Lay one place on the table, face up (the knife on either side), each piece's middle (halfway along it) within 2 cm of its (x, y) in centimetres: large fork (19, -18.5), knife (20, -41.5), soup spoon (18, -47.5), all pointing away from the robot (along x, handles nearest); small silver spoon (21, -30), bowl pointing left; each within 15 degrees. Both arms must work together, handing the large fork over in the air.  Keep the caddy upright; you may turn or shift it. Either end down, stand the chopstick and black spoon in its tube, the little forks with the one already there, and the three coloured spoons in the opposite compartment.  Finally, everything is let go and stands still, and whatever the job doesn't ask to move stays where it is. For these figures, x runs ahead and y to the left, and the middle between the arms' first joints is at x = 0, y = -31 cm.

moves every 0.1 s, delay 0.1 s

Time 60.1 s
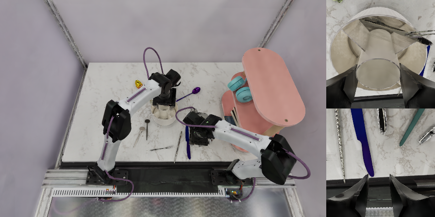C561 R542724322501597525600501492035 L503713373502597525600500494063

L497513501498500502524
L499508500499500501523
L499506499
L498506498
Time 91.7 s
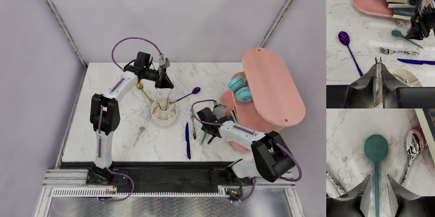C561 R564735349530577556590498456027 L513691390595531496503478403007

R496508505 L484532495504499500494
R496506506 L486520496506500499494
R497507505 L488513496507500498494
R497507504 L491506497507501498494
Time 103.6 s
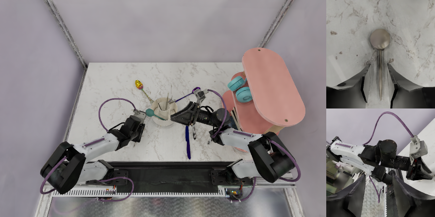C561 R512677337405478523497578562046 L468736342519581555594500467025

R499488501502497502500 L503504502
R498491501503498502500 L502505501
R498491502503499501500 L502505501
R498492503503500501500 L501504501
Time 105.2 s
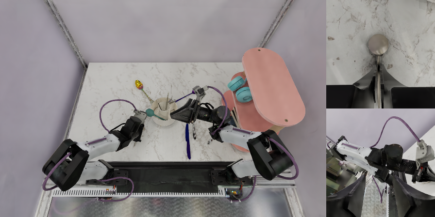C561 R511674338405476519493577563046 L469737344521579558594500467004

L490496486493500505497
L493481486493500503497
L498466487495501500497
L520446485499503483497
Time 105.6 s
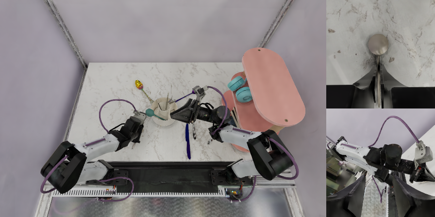C561 R511674338405476519493577563046 L467737340518582554594501467004

L542431483504505465497
L553421485508507454497
L557418487511509450497
L553418494511509450497
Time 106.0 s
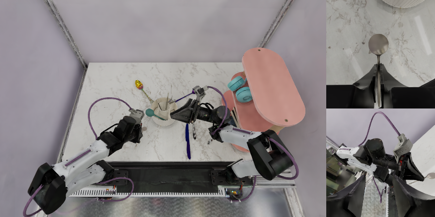C561 R511674338405476519493577563046 L474719336540572557590478463004

L551416501512510450497
L546410510514510449497
L541402517516509448497
L532398521518507448497
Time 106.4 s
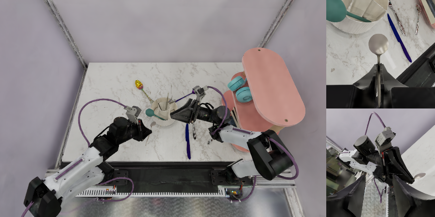C561 R511674338405476519493577563046 L486702335569544558572446456004

L527396521519506450497
L521400517518507453497
L516401513518507455497
L512408510517508459497
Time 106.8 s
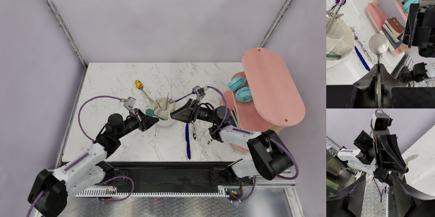C561 R511674338405476519493577563046 L493685343580509559545426450004

L509415507516507463497
L505426505516506470497
L502431504517504474497
L500440503515503480497
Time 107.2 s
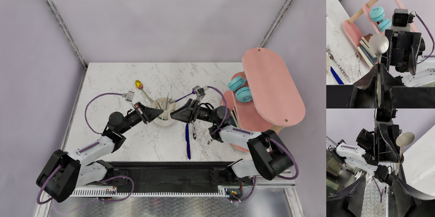C561 R511674338405476519493577563046 L498676348582488556523417449004

L500449503513502484497
L498455501511502488497
L496460499511501491497
L496462498511500492497
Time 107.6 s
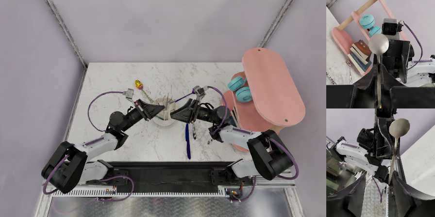C561 R511674338405476520494577563046 L499671349581479554514416447004

L496464498512500493497
L495465498512500494497
L495465498511500494497
L496469498510500495497
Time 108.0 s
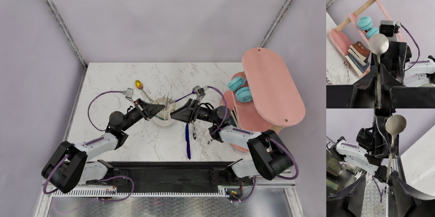C561 R511674338405476520494577563046 L499669349581476554512417445004

L496478498508500496497
L497488498505500498497
L499497500
hold
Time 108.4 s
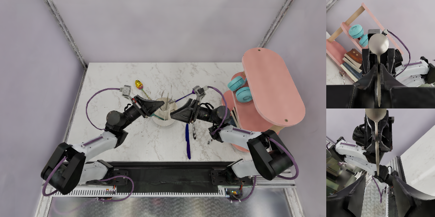C561 R511674338405476520494577563046 L498662349580468551508422438004

L500503501
L500503501
L500503501
L500502501
L501502501
L500502501
L500502501
L500502501
R494500500499500499500 L500502501
R488501501499501497500 L500502501
R483498500500501497500
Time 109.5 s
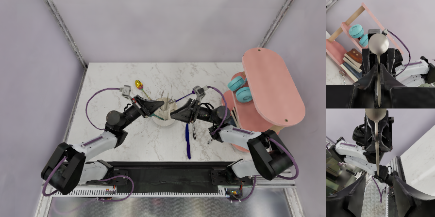C561 R511674338405476520494577563046 L498662349580468551508422438004

R479494499502501498500
R481494500503502499500
R484496501502502499500
R487498503
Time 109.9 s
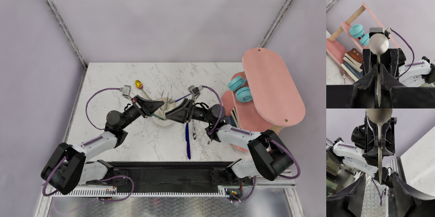C561 R506673337405477519495577564046 L498662349580469551509421439004

R488500503
R492501503
R494503503
R496505503
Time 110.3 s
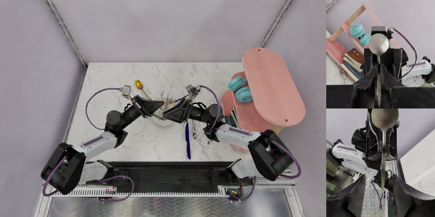C561 R503671337405477520495576565046 L498662349580469551509421439004

R497505503
R497504502
R497504502
R497504501499500499460
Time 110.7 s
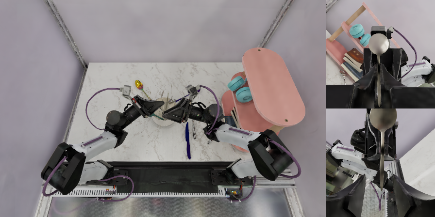C561 R503671337405477521496576565046 L498662349580469551509421439004

R498503500500500499460
R499502499500500500465
R500500499500499500494
hold
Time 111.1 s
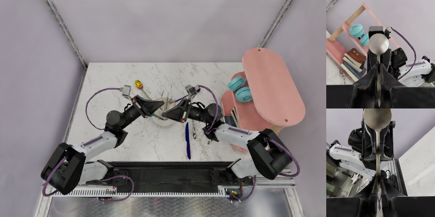C561 R502672338405478522497577564005 L498662349580469551508421439004

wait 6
L501500499500500500527
L501500499500500500527
L501500499500500500524
hold
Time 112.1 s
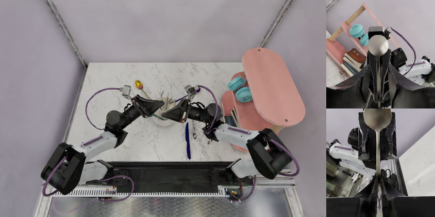C561 R502673338405479521497577564005 L498662349580469551508421439029

R500498500
R500498500
R500498500
R500498500
R500498500
R500498500 L492501497500502501500
R500498500 L485502493501504502500
R500498500 L477503491501505503500
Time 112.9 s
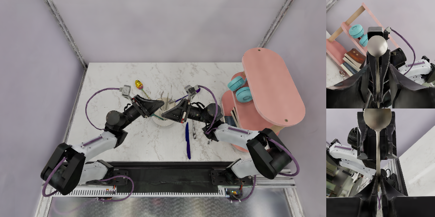C561 R502673338404479520497577564005 L497661349580468551508422438030

R500498500 L472507490500505504500
R507513499503498493496 L477516488499506508500
R514529498505495486496 L483523488499506512500
R521547499509493477496 L491525489501505514500
